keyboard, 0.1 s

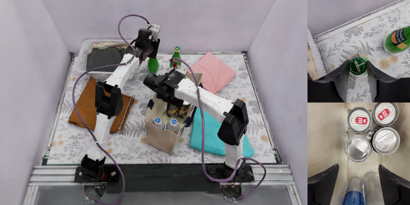R 80 781 493, 27 78 56, 91 -1 -42, 66. L -10 789 805, 31 52 79, 93 2 -38, 30. Camera 971, -1 86 52, 100 1 0

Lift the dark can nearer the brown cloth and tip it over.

L> a1 x30
